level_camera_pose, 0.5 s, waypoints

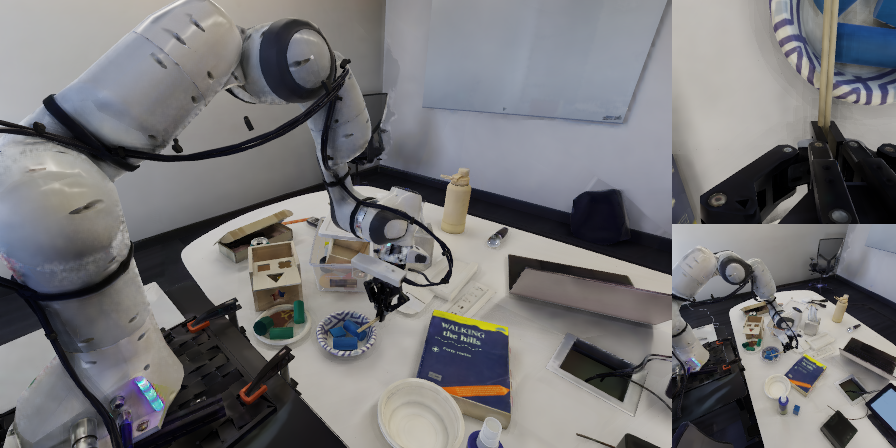R 106 613 666, -17 96 -20, -76 0 65, 8. Camera 647, -1 45 89, 100 2 0
R526653417483596480424500565008

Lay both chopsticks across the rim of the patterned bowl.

R519644409479595476424500565000
